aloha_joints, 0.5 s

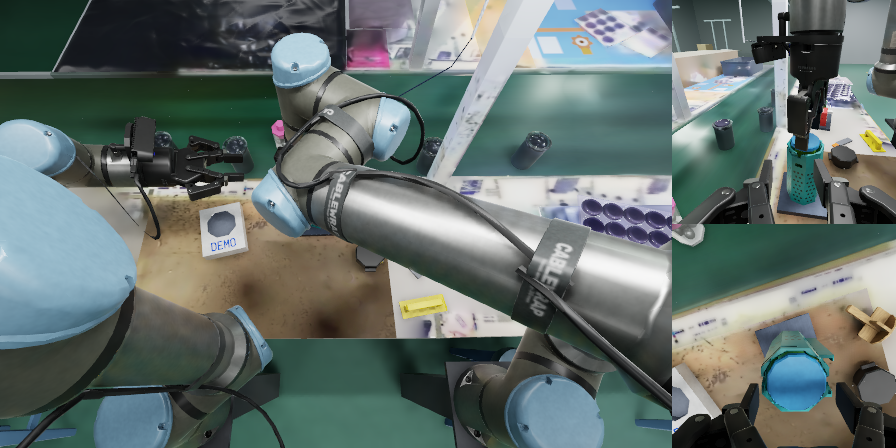R joints -36 -101 -102 -67 91 71, 425 57 168, 0 -1 -100, -29 -96 0, 72. L joints -50 -92 -120 -116 33 153, 437 209 223, 16 -95 -26, -99 -17 1, 42. Camera 72 7 749, 41 1 -91, 0 -100 -1
[-0.866, -1.613, -2.103, -2.024, 0.583, 2.672, 0.48, -0.629, -1.766, -1.779, -1.163, 1.589, 1.232, 0.83]

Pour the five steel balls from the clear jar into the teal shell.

[-0.867, -1.613, -2.103, -2.024, 0.583, 2.672, 0.48, -0.624, -1.804, -1.766, -0.851, 1.489, 1.598, 0.83]
